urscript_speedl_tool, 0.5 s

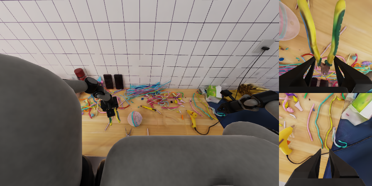R 560 523 351, -9 92 37, 97 0 24, 23. L -194 527 353, 1 100 0, -94 1 -35, 52. Base. Camera 631, 0 71 70, 100 1 0

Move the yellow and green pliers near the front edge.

speedl(in_tool([0.000, 0.000, 0.000, 0.00, 0.00, 0.00]), a=5) # right
rq_move(187) # right
speedl(in_tool([0.040, 0.111, 0.037, -0.03, -0.02, 0.22]), a=5) # left
rq_move(220) # left
set_base([0.000, 0.000, 0.000])
